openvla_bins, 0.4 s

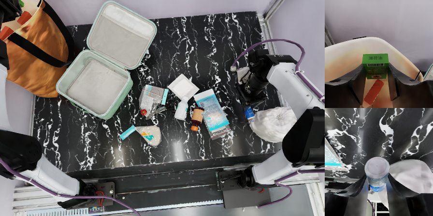R 348 -3 725, 5 38 92, 95 -32 7, 28. L -473 -340 537, -14 -93 33, 98 -17 -8, 34. Camera 768, 0 -23 -97

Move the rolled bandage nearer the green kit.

129 127 127 129 128 127 0 126 122 135 129 128 129 0
